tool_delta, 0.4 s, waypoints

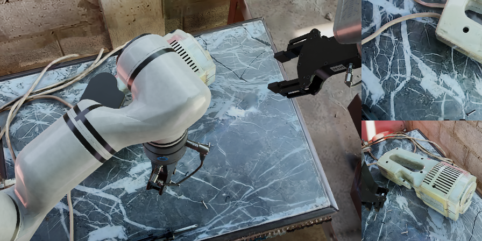R 143 638 333, -59 79 15, 24 -1 97, 45. L -21 754 215, 0 100 0, 38 0 92, 15. Camera 790, 0 93 38, 100 0 0

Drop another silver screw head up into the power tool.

R500500500500500500501 L500502530500500500501
